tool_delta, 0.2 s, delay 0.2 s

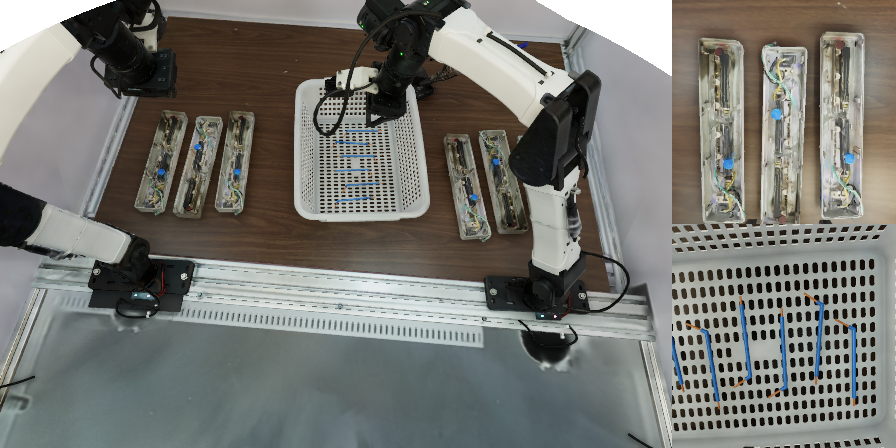R 79 622 508, -27 96 3, 4 -2 100, 28. L -297 533 485, 1 95 32, 100 0 -4, 25. Camera 776, 1 92 40, 100 -1 0

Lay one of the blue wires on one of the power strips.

R490525549502494504499 L500500500500500500499
